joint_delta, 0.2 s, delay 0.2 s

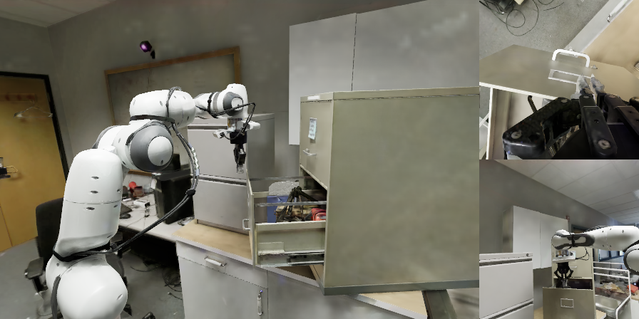R joints -6 15 6 -73 -4 85 44, 619 -27 473, -4 -4 -100, 70 71 -6, 8. Camera -180 -550 739, 82 53 -22, 54 -84 -4

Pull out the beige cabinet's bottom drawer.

R469561476580525500542492
